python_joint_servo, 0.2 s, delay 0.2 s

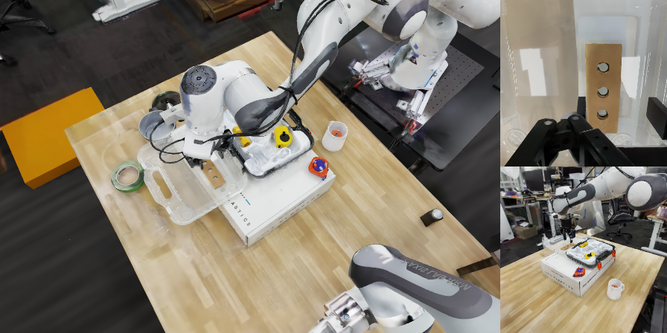R joints -12 60 3 -51 -5 112 -92, 784 -149 174, 2 -4 -100, -99 14 -2, 63. Camera 1001 268 1027, -30 -34 -89, -75 66 0
arm.servo_j([-0.207, 1.051, 0.057, -0.885, -0.084, 1.961, -1.602])
arm.gripper.move(0.063)

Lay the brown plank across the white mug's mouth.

arm.servo_j([-0.224, 1.074, 0.080, -0.873, -0.066, 1.972, -1.643])
arm.gripper.move(0.062)
